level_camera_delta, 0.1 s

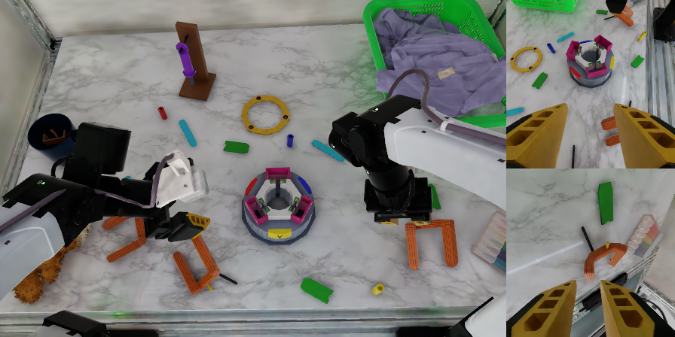R 241 626 210, 43 88 -19, 88 -46 -15, 29. L -114 571 225, 72 67 18, 24 0 -97, 58. Camera 696, -4 89 45, 100 5 0

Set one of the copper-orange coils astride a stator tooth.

R502503501500500500499 L500500500500500500501
